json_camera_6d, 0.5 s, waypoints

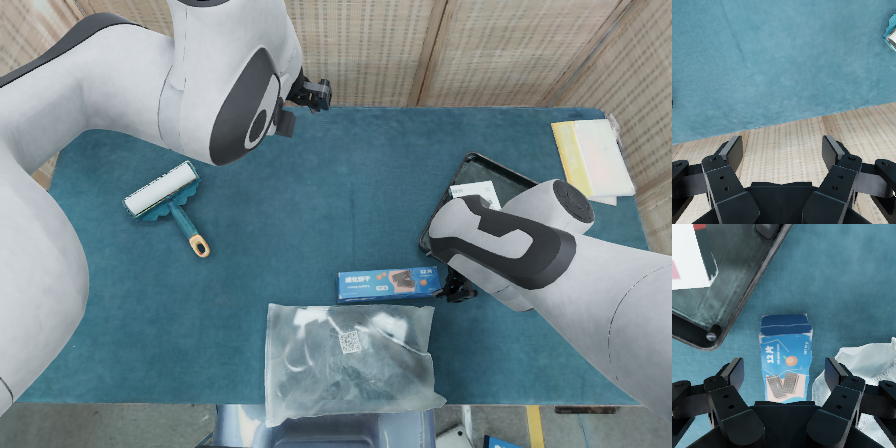R 200 98 803, -33 39 86, 7 92 -40, 72. L -71 -190 620, 7 0 100, -97 -22 7, 70. Camera 863, 1 -37 -93
{"right": {"position": [0.200, 0.098, 0.803], "rotation": [0.941, 0.074, 0.332, 0.067, 0.916, -0.395], "gripper": 0.072}, "left": {"position": [-0.071, -0.190, 0.620], "rotation": [-0.220, 0.975, 0.019, -0.973, -0.221, 0.072], "gripper": 0.070}}

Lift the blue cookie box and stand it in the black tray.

{"right": {"position": [0.196, 0.098, 0.808], "rotation": [0.935, 0.076, 0.346, 0.064, 0.925, -0.375], "gripper": 0.072}, "left": {"position": [-0.071, -0.190, 0.621], "rotation": [-0.220, 0.975, 0.019, -0.973, -0.221, 0.072], "gripper": 0.070}}
